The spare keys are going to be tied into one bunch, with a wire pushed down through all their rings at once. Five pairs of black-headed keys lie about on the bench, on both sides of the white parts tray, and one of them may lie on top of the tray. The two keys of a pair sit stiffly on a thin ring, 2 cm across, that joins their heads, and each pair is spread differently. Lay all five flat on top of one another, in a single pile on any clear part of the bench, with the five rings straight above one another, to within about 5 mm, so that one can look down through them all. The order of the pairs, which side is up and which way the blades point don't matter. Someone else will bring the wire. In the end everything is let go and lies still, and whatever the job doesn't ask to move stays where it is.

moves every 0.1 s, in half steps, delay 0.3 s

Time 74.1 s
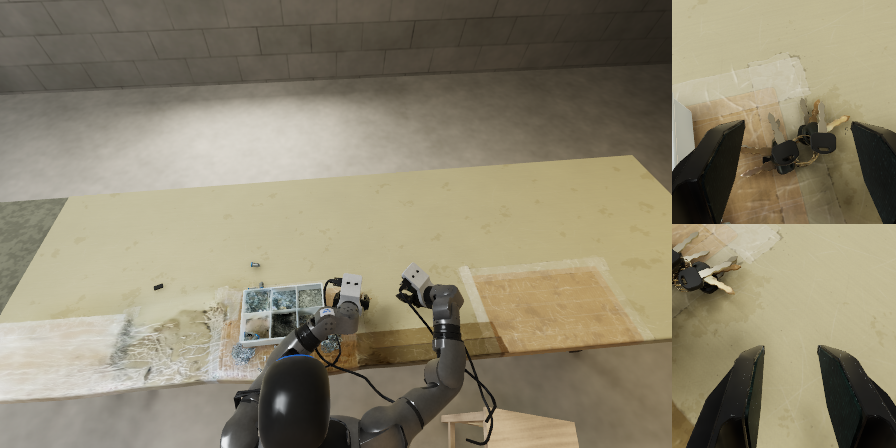C550 R540726379444568548566501575029e553697313 L507723376514564576598500482060e464705322

hold
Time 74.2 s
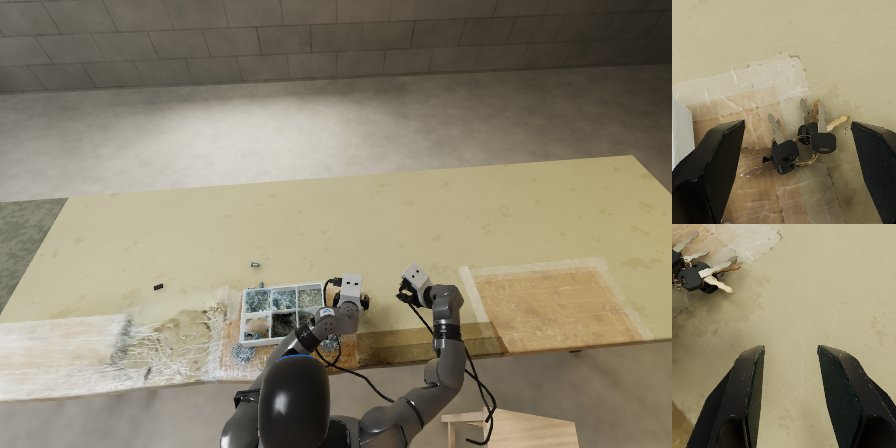C550 R540726379444568548566501575029e553697313 L507723376514564576598500482060e464705322

done
